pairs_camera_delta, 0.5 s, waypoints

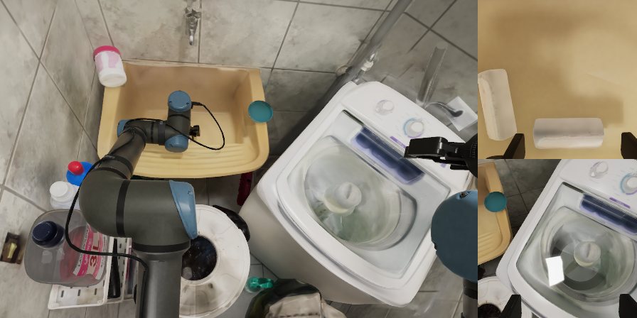R 355 -1 522, -6 3 100, 97 24 5, 88. L -244 -95 1202, -15 29 94, 99 3 15, 88. Camera 1721, 15 -42 -89

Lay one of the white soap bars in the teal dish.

R: position x=+0 y=+0 z=+0 rotation rx=+0.0 ry=+0.1 rz=+0.0 | L: position x=-4 y=+8 z=+21 rotation rx=-0.1 ry=+0.0 rz=+0.0 grip=-1
